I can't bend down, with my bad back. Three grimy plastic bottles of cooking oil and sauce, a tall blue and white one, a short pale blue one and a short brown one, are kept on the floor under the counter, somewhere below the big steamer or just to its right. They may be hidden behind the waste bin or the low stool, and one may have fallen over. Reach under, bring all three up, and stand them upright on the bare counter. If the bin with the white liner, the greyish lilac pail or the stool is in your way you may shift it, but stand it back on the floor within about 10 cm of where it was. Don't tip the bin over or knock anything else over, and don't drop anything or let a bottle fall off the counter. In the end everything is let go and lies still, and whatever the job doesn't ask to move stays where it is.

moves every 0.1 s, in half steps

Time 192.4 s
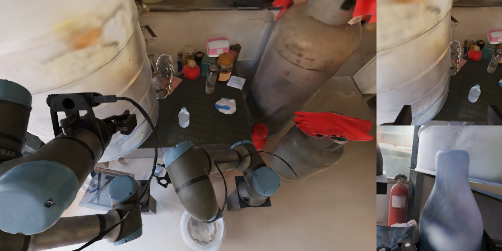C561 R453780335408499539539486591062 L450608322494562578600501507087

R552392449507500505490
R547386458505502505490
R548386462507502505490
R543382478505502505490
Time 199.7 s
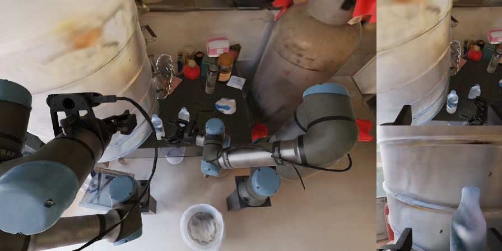C561 R471722362405515527528501596087 L450608322494562578600501507087

R555510276502432509500
R534506384503464505500
R510500469502490502500
hold
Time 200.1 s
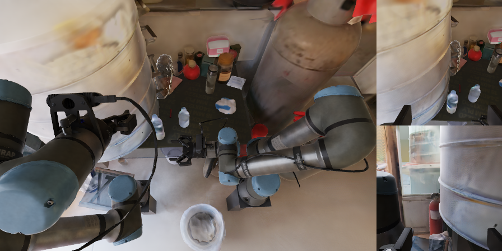C561 R476723341401512505505500600087 L450608322494562578600501507087

hold
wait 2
R496506499
R485522493
R470546484500498498500
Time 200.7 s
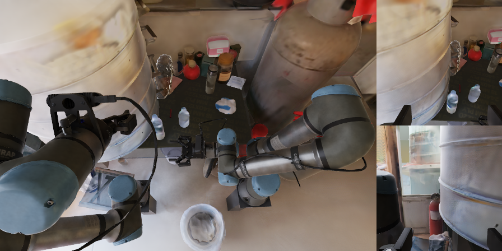C561 R475725340401512505505500600087 L450608322494562578600501507087

R458572476499496496500
R451592466499496494500
R451608458499496494500
R458618451499496494500
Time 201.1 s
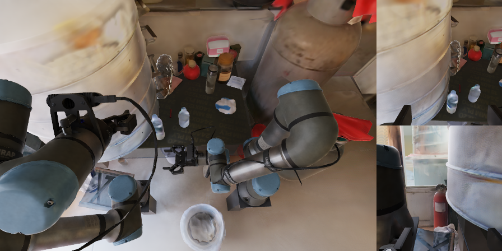C561 R466742334401515502503500600087 L450608322494562578600501507087

R469626451499494496500
R479628449499494496500
R491624451499494494500
R503612454499496494500
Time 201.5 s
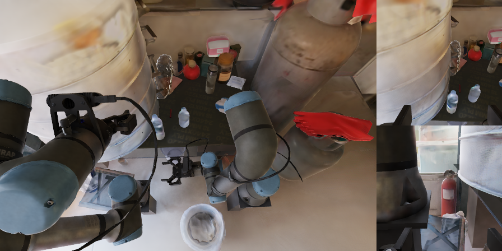C561 R463765325402518499499501600087 L450608322494562578600501507087

R509598461501496496500
R514580468501496496500
R512560478
R511536486
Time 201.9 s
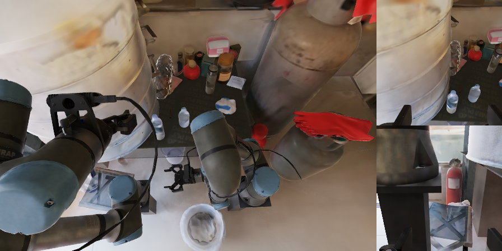C561 R465779320402521497497500600087 L450608322494562578600501507087

R505516495
R500504498
hold
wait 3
R492504500
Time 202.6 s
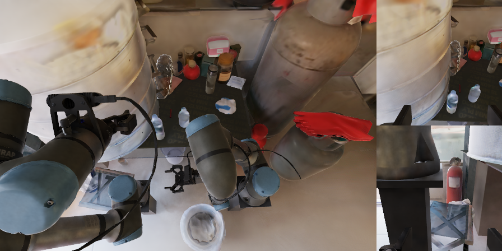C561 R465780319402521497497500600087 L450608322494562578600501507087

R473520505500502500500
R444544514500504500500
R418570525500508500500
R399594540500510498500
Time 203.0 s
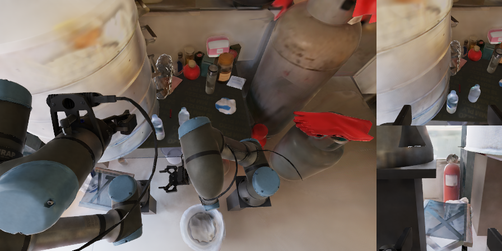C561 R454789322402521500500501600087 L450608322494562578600501507087

R388618554500512498500
R385638570502512498500
R390654585502514500500
R402666597500514500500
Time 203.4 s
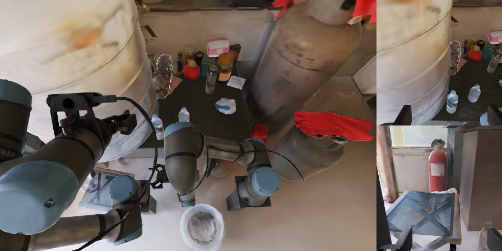C561 R433814335403521508509500600087 L450608322494562578600501507087

R421672607500514500500
R441672609500514498500
R460662606500512498500
R475648597500512500500
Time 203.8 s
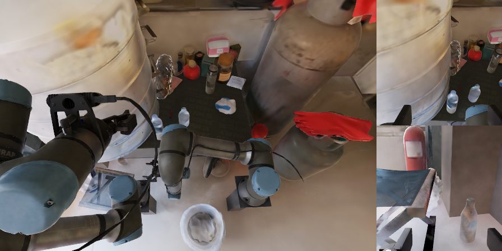C561 R423841353404522516516500599087 L450608322494562578600501507087

R488624583500510500500
R498596563500508500500
R503558539
R503526517
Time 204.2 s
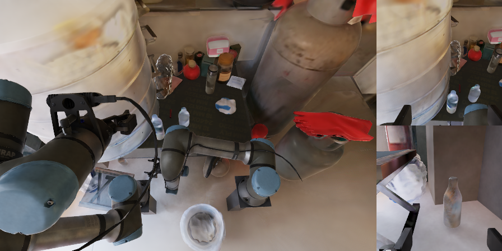C561 R421860365405521521521500598087 L450608322494562578600501507087

R501506504
hold
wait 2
R494504501
R477512506
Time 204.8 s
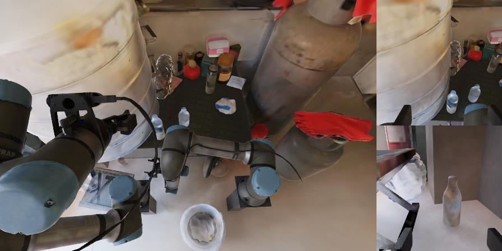C561 R421861366405521521521500598087 L450608322494562578600501507087

R449522513500500498500
R423528522499500496500
R403530528
R390528534499502494500
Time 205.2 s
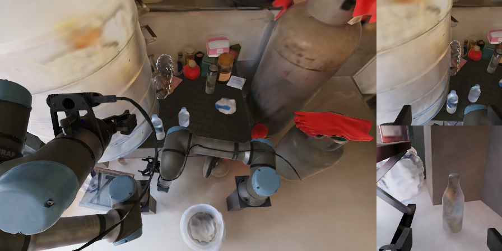C561 R406866370405524521521500598087 L450608322494562578600501507087

R381524537499502494500
R380516540499502494500
R385506539499500496500
R393496539499500494500
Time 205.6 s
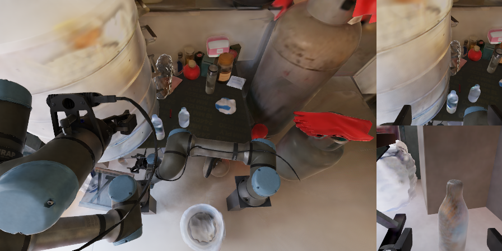C561 R387869376406527521522500598087 L450608322494562578600501507087

R406488535499500494500
R420484534
R438482527499500496500
R455484520
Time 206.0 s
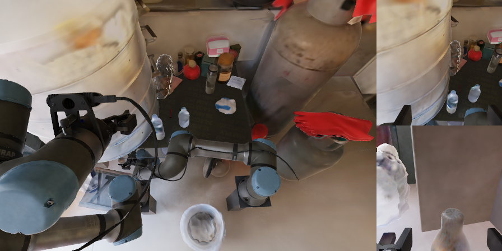C561 R370865383407530521522500598087 L450608322494562578600501507087

R475488512
R489496504
hold
hold
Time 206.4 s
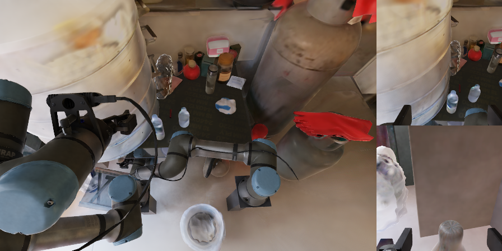C561 R367864384407531521522500598087 L450608322494562578600501507087

hold
hold
R500500500500500500460
R500500500500500500460
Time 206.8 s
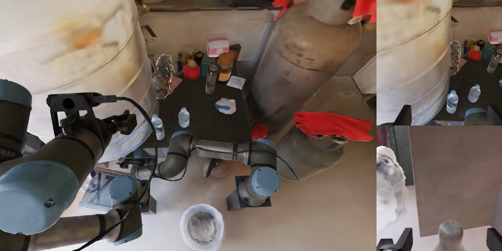C561 R367864384407531521522500598079 L450608322494562578600501507087

R500500500500500500460
R500500500500500500460
R500500500500500500460
R500500500500500500460
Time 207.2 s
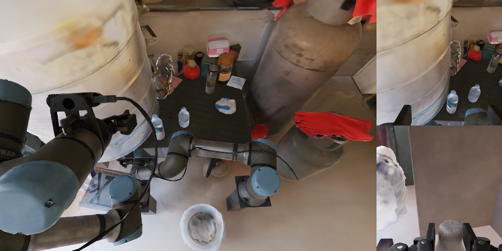C561 R367864384407531521522500598036 L450608322494562578600501507087

R500500500500500500464
R500500500500500500464
R500500500500500500464
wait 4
R500492500
R500484500
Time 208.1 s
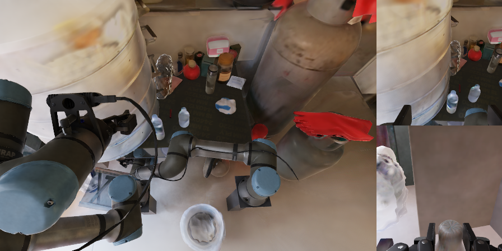C561 R367864384407531521522500598035 L450608322494562578600501507087

R500484500
R496486501
R494490501
R496492501
R496492501
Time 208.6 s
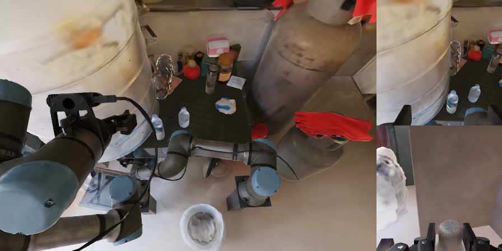C561 R368863384407531521522500598035 L450608322494562578600501507087

R496494501
R498496502
hold
hold
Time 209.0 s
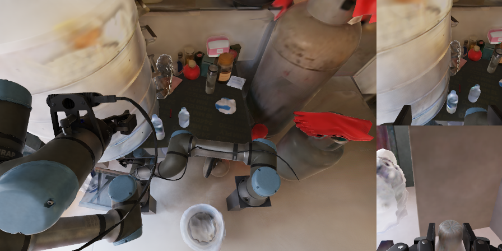C561 R367863384407531521522500598035 L450608322494562578600501507087

hold
R506502499
R522506494500502500490
R545508488500504500490
R568510482500506500490
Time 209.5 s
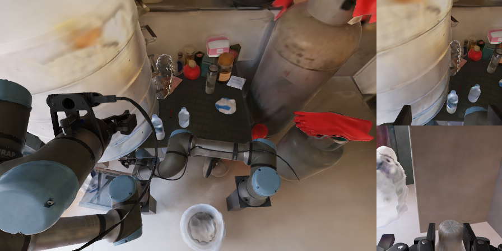C561 R373864383408531523524500597035 L450608322494562578600501507087

R588506478498506500490
R600500476498506500490
R608494476500506500490
R602488479500506500490
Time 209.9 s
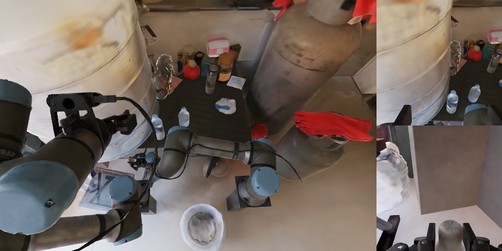C561 R392864379409531526527500596035 L450608322494562578600501507087

R585486483
R553488490
R523494494
R504498499
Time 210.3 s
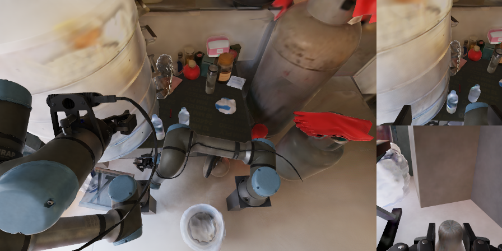C561 R401862377409531527529500596035 L450608322494562578600501507087

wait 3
R500502498
R500504498
R500506498
R502508500
R502510500
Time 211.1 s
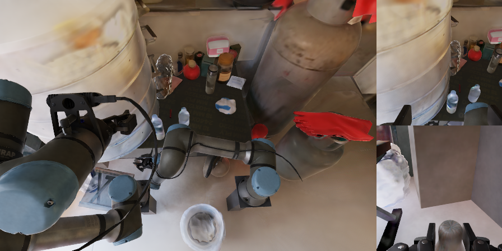C561 R400862377409531527528500596035 L450608322494562578600501507087

R502512500
R504512499
R504512499
R504510499
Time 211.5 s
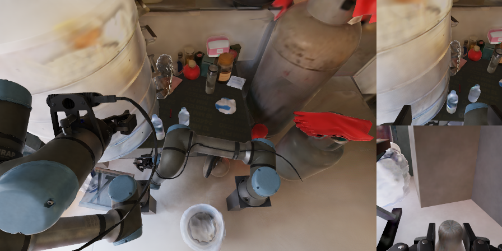C561 R400863377409531527528500596035 L450608322494562578600501507087

R504508499500502500540
R504506499500502500540
R504506499500502500540
R504508499500500498540
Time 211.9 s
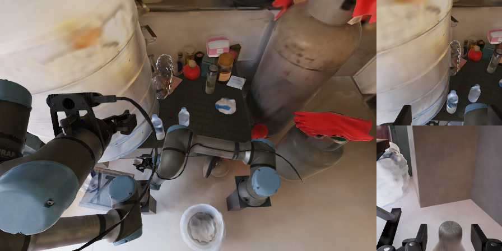C561 R401864377409531528529500596061 L450608322494562578600501507087

R504506501500500498532
R502502500500500500520
R502500500500500500508
hold
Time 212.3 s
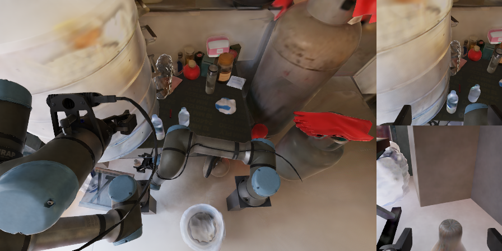C561 R401864377409531528529500596087 L450608322494562578600501507087

hold
hold
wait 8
R494520501501500504500
R487564504504502513500
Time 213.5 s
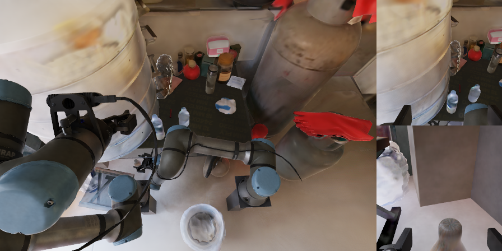C561 R400866377409529528529500596087 L450608322494562578600501507087

R487604504506504520500
R498600502505504515500
R502556498503502507500
R504518499
